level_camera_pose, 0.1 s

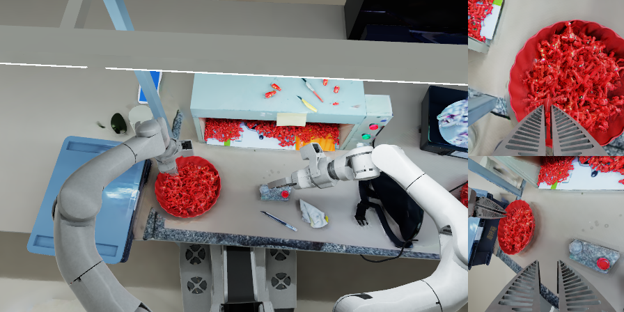R 128 1128 383, -62 78 8, 77 58 26, 29. L -232 1227 472, 3 100 1, 22 0 -98, 8. Camera 1308, -1 92 40, 100 1 0
R532782346438578508577558526029 L442807368503600501522500402008

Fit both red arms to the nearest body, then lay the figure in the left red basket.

R532782346438578508577558526030 L442808368503600501522500402000
